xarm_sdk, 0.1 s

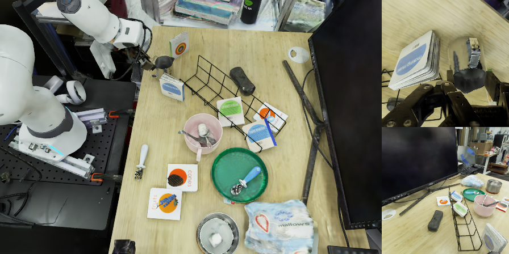R 266 256 129, 37 27 -89, -56 83 1, 45. Camera 456 -337 797, -3 46 -89, 100 7 0
arm.set_servo_cartesian([266.0, 255.9, 128.9, 179.1, 27.0, -146.1])
arm.set_gripper_position(434)

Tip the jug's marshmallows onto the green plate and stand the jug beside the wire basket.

arm.set_servo_cartesian([254.0, 268.4, 126.1, 179.5, 28.1, -148.5])
arm.set_gripper_position(430)
